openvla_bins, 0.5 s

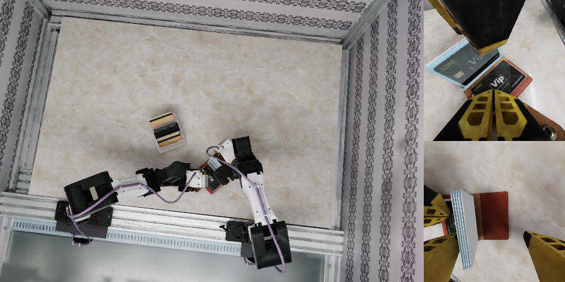R 69 83 1410, -23 -1 97, 77 -62 17, 93. L -30 128 1432, 79 2 62, 0 100 -3, 0. Camera 1451, 0 -18 -98

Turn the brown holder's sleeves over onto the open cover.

121 132 126 128 128 128 255 128 128 128 128 128 128 0
